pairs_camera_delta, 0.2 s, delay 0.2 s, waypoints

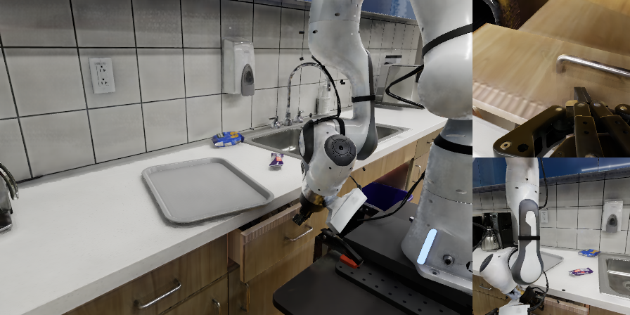R 197 182 930, -6 58 81, -66 58 -47, 0. Camera 397, 0 -95 -32

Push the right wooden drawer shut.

position x=-30 y=+2 z=+26 rotation rx=+6.1 ry=-5.0 rz=+4.1 grip=-1
